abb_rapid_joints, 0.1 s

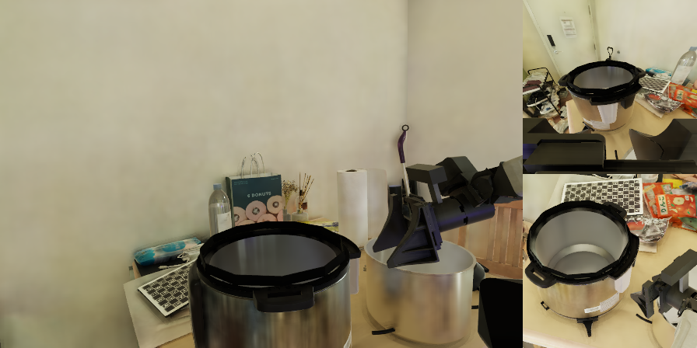R joints -22 108 80 -15 -68 -37, 465 -26 195, 60 76 -25, 78 -63 -5, 74. Camera 173 459 434, 81 -57 -13, -58 -81 -6
MoveAbsJ [-21.5,107.9,80.3,-15.0,-67.8,-37.5], vmax, fine, tool0;
g_MoveTo 74.0;

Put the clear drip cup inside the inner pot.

MoveAbsJ [-20.5,109.1,77.9,-8.9,-68.8,-36.4], vmax, fine, tool0;
g_MoveTo 73.9;
